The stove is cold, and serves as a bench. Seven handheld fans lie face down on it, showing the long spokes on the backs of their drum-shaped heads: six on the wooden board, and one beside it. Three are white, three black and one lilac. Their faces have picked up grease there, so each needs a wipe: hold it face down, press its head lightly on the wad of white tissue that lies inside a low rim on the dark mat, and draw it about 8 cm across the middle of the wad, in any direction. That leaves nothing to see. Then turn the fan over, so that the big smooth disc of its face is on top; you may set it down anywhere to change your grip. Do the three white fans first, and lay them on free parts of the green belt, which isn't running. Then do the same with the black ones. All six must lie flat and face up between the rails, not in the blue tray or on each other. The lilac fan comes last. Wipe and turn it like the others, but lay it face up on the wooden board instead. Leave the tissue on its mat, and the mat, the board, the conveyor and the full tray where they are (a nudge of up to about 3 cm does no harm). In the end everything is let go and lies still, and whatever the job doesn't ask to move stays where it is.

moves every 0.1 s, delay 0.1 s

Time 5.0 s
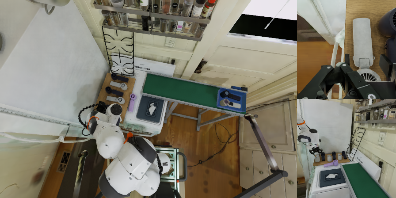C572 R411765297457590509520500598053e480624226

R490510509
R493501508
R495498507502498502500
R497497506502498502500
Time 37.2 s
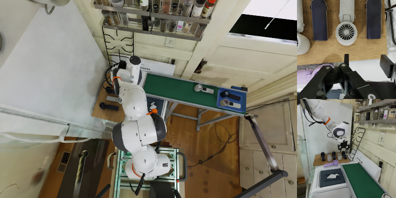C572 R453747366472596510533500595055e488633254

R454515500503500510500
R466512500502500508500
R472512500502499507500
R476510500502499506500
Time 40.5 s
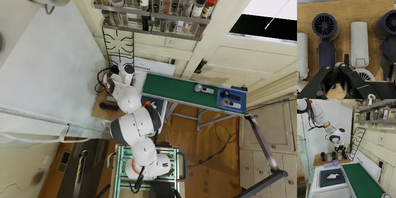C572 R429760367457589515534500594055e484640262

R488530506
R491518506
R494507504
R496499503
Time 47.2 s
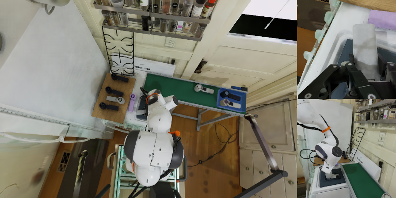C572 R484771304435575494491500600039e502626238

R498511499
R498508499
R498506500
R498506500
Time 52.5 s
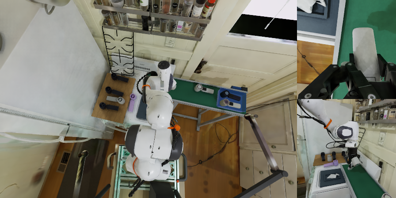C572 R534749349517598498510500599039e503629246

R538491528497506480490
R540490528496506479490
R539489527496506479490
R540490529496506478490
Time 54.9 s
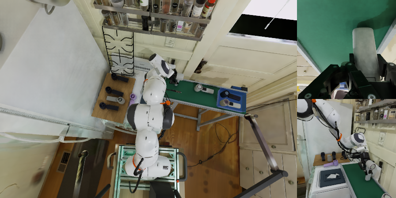C572 R561754366564575483524501597039e499648272

R501508501
R501506502
R501505502
R500505502
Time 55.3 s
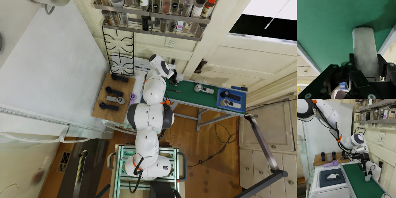C572 R561755366564575483524501597039e500649273

R500504501
R500503499
R500503499
R500503499
R500502499500500501526
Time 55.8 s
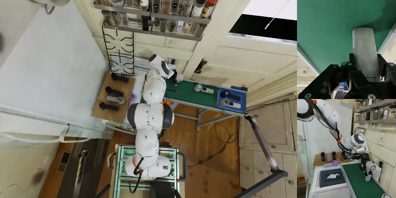C572 R561755367564575484524501597039e500649273

R500501499500500501526
R500501499500500501536
R500500498500500500528
R493478500500500502530
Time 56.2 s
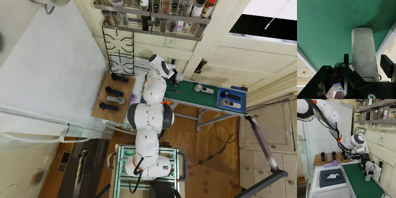C572 R561755367564575484523500597061e500649273

R485456501501500504520
R485439501502500511511
R485429498502500518500
R489437493502501524500
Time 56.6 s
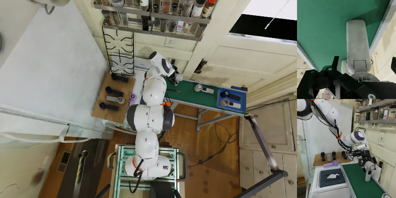C572 R560746369562578487523498597086e500646270

R493449491503500528500
R495469490503500529500
R494483491503500530500
R492493494503499530500
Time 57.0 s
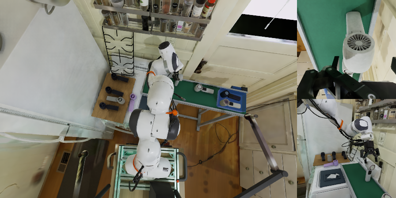C572 R560731369541591492524498597086e504639262

R489497497504498530500
R488497499505498530500
R488496500505498530500
R488495501506498531500
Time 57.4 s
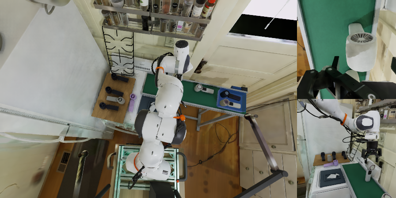C572 R561731367515599497525499597086e510638259

R488495501505498531500
R488496502505497531500
R488497504506497531500
R487498506506497531500
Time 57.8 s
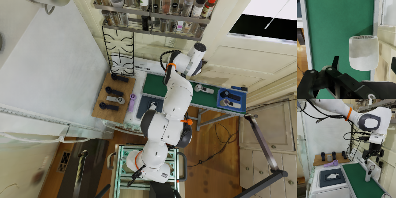C572 R560731366489599504526499597086e516639258

R488499507507497531500
R488501508507497530500
R489504509507497529500
R489506509505497523500
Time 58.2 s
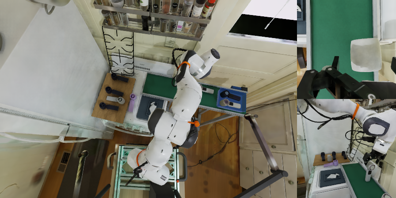C572 R560732365463593510526500597086e523642259

R489507509504497517500
R488505510503497512500
R486501509503497509500
R486499508503497508500
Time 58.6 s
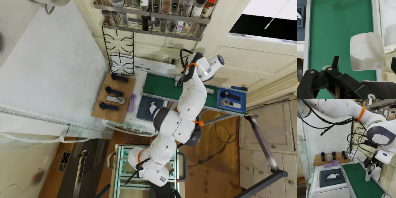C572 R560737366452587512526501597086e529646260

R488498507503497508500
R490499506503497508500
R491497506503498507500
R491495506503498507500
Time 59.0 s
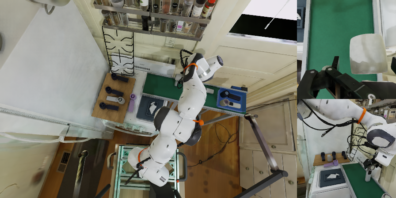C572 R559740366450586512525502597086e529648261

R491493506503498507500
R490492507503498506500
R490491507503498506500
R490492507502498506500
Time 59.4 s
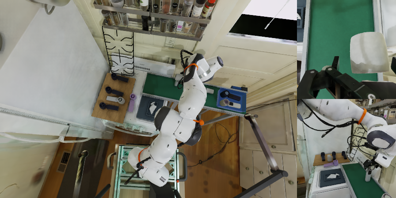C572 R559740367449585512525501597086e530648261

R492493504502498505500
R496496502501499504500
R498498501
hold
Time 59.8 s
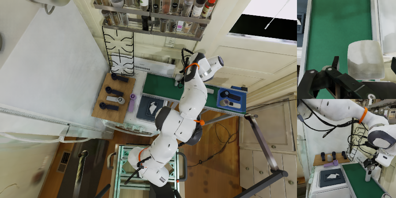C572 R557738368445583513524500597086e531649262

hold
hold
hold
hold
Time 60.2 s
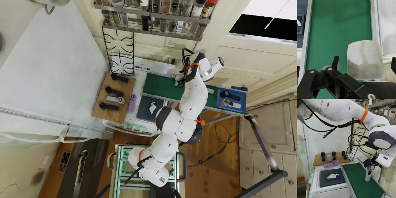C572 R557738368445582513523500597086e531649262

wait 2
R500500499500500499460
R500500499500500499460
R500500499500500499460
R500500499500500499460
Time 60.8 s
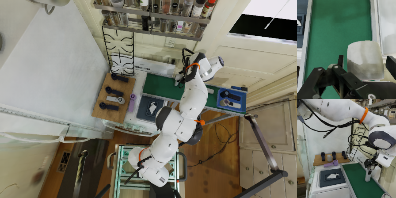C572 R557738368445582513523500597067e531649262

R500500499500500499460
R500500499500500499460
R500500499500500499460
R500500499500500499460
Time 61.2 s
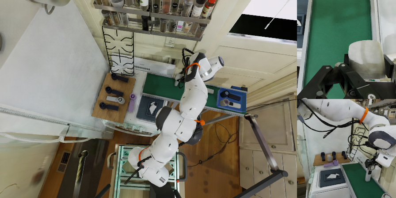C572 R557738368445582513523500597056e531649262

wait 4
R502489499498500491490
R503477499496500484490
R503475498494500477490
R502477497493501474490
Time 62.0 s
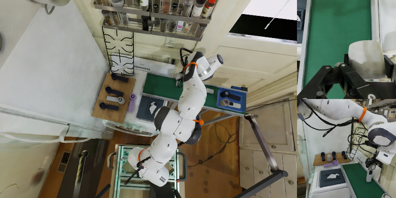C572 R558735368455589510522500598056e527647261

R502487495493502474490
R504498493493502474490
R507507492493502474490
R508511492493502474490
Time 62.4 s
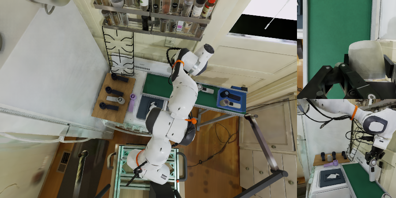C572 R559732368481598504521500598056e519642260

R508513493494502474490
R508514494494502474490
R508514494494502474490
R508515494495502474490
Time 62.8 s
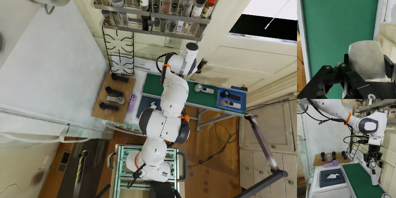C572 R561736368505600498522501598056e513640261

R508517495495502474490
R508518496495502474490
R508523497495502474490
R509528499495501474490
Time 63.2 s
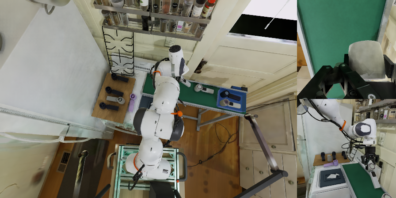C572 R562742365534594491522502597056e506641263

R510534502495501473490
R510537503495501473490
R509528505497501481490
R509525507497501482490
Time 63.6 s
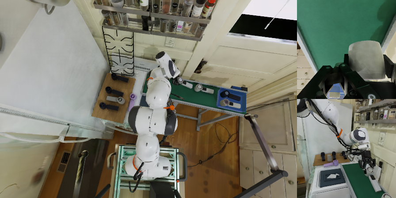C572 R562751364554583486523502597056e501644267

R511520507497501483490
R512517507497501482490
R509512508498501486490
R508510508498501488490
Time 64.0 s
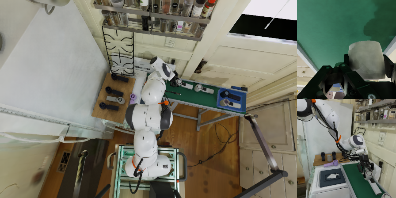C572 R563759363566573484522501597056e497649273

R508507508498501490490
R509505507499502491490
R508504507499502492490
R508505507499502493490
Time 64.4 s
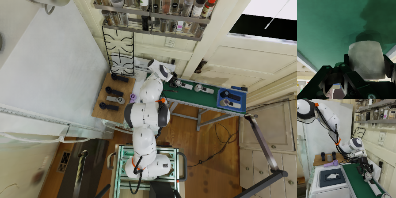C572 R563761364570570484522501597056e495651275

R507505507499501494490
R507507507499501495490
R507506507499501496490
R507505507499501496490
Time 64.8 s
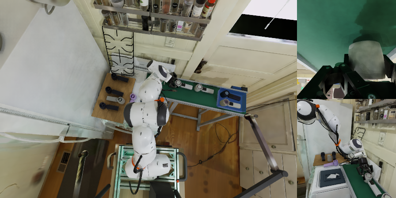C572 R563763364571568483522501597056e494653276

R508504507499501496490
R508504507499501497490
R508504507499501497490
R508504507499501497490
R507504506500501497490
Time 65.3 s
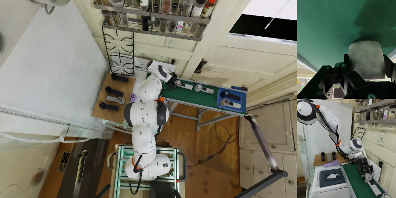C572 R563763364572567482523501597056e494654277

R506504505
R505503503
R504503502
R503503501
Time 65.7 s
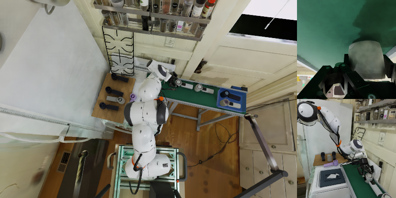C572 R564763365573566482523501597056e494655278

R503503501
R503503501
R503503501500500500516
R503502501500500500516
